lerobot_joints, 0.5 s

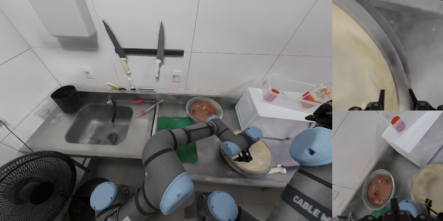R joints -123 -49 -94 -83 110 30, 216 -474 619, 73 -8 -68, -59 -58 -56, 0. L joints -148 -131 -68 -70 95 110, 304 -418 102, 8 3 -100, -21 98 1, 34. Camera -65 -21 938, 65 4 -76, 7 -100 0
{"right_j1.pos": -123.4, "right_j2.pos": -49.4, "right_j3.pos": -93.7, "right_j4.pos": -82.9, "right_j5.pos": 109.6, "right_j6.pos": 30.3, "right_grip.pos": 0, "left_j1.pos": -148.1, "left_j2.pos": -130.8, "left_j3.pos": -68.4, "left_j4.pos": -69.7, "left_j5.pos": 94.8, "left_j6.pos": 109.9, "left_grip.pos": 39}

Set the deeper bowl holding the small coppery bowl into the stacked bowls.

{"right_j1.pos": -123.4, "right_j2.pos": -49.4, "right_j3.pos": -93.7, "right_j4.pos": -82.9, "right_j5.pos": 109.6, "right_j6.pos": 30.3, "right_grip.pos": 0, "left_j1.pos": -148.7, "left_j2.pos": -127.8, "left_j3.pos": -60.9, "left_j4.pos": -80.3, "left_j5.pos": 94.8, "left_j6.pos": 109.3, "left_grip.pos": 46}
